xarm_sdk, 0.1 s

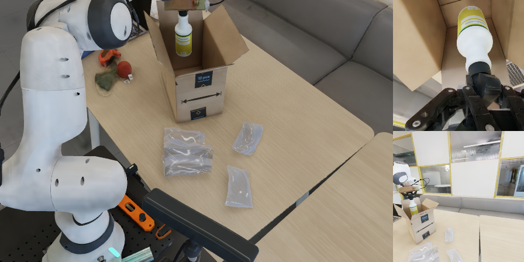R 716 421 410, 33 35 -88, -73 68 0, 31. Camera -40 -424 1098, 44 44 -78, 72 -70 1
arm.set_servo_cartesian([716.1, 421.3, 410.3, -179.9, 28.7, -133.0])
arm.set_gripper_position(292)

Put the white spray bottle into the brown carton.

arm.set_servo_cartesian([748.4, 444.0, 377.4, -180.3, 29.1, -134.7])
arm.set_gripper_position(0)
